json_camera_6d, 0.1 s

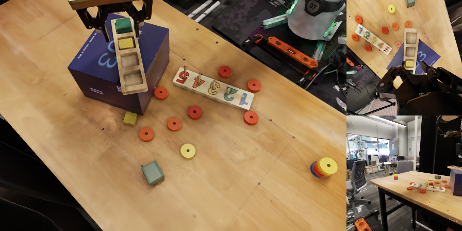R -107 -169 511, -1 47 88, -97 21 -12, 55. Camera 556, 0 -46 -89
{"arm": {"position": [-0.107, -0.169, 0.511], "rotation": [0.241, 0.855, -0.459, -0.970, 0.208, -0.123], "gripper": 0.055}}

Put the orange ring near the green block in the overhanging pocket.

{"arm": {"position": [-0.094, -0.137, 0.487], "rotation": [0.224, 0.865, -0.448, -0.975, 0.202, -0.096], "gripper": 0.055}}
